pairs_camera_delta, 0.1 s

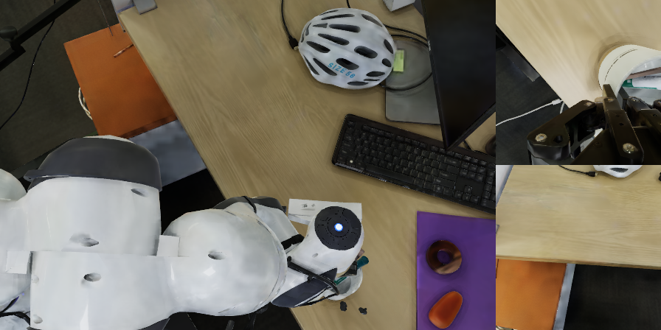R 152 222 1055, 6 38 92, 99 8 -9, 7. Camera 1167, 0 -37 -93

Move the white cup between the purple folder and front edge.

position x=-3 y=+0 z=+0 rotation rx=+0.1 ry=-0.2 rz=+0.1 grip=-3
